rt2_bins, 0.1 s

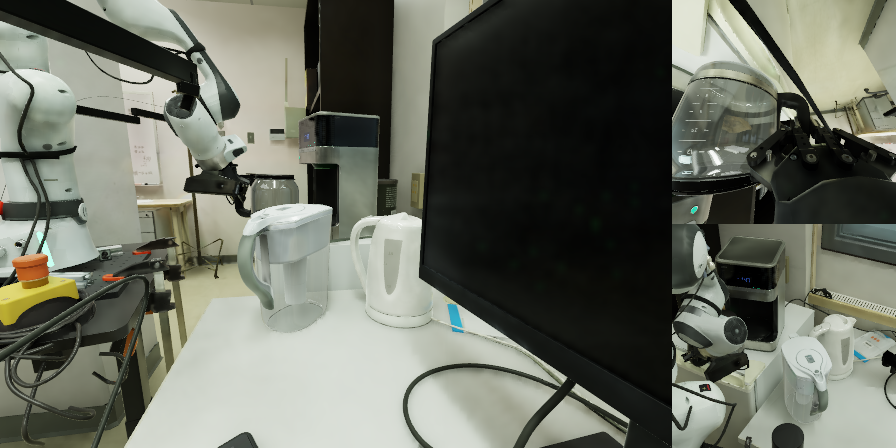R 398 178 120, 33 64 -69, -88 48 3, 20. Camera 364 -817 221, 34 92 -19, 94 -34 0

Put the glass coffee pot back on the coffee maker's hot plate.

0 128 128 127 128 128 129 255
